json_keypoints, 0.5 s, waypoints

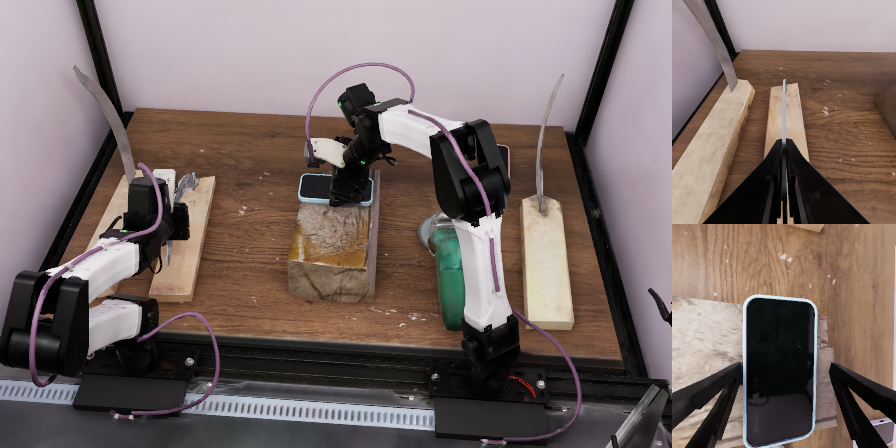R 381 -14 124, 23 42 -88, 97 0 25, 88. L 278 301 119, 87 4 -49, 6 -100 1, 3. Camera -668 -92 1045, 71 5 -70, 8 -100 0
{"right": {"points": [353.3, -65.2, 229.1, 328.7, -13.9, 110.5, 432.8, -14.5, 137.5]}, "left": {"points": [173.9, 295.6, 177.5, 279.0, 289.6, 118.9, 277.7, 312.3, 118.7]}}

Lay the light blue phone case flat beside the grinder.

{"right": {"points": [364.0, -66.4, 222.7, 331.3, -14.1, 106.4, 437.6, -15.0, 126.5]}, "left": {"points": [183.7, 295.4, 194.8, 287.6, 290.6, 134.0, 286.4, 310.6, 133.8]}}
